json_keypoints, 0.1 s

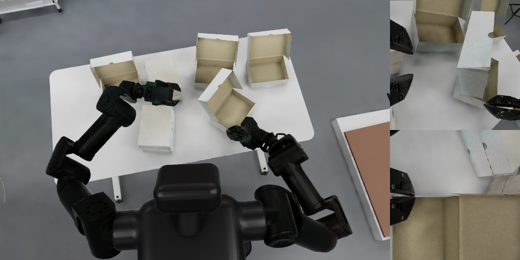R 376 -183 69, 46 56 -69, 77 -64 -1, 2. L 514 25 180, 20 -61 -77, -89 22 -40, 34. Camera 4 -26 1320, 30 -1 -95, -7 -100 -1
{"right": {"points": [321.1, -250.1, 151.4, 368.0, -176.2, 68.6, 384.9, -190.3, 68.5]}, "left": {"points": [490.2, 97.8, 272.1, 490.5, 30.9, 168.9, 538.4, 19.2, 190.7]}}

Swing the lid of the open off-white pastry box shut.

{"right": {"points": [329.3, -247.7, 150.1, 369.2, -170.8, 66.4, 385.8, -182.0, 66.5]}, "left": {"points": [490.2, 97.7, 272.3, 490.8, 30.8, 169.1, 538.4, 19.2, 190.8]}}
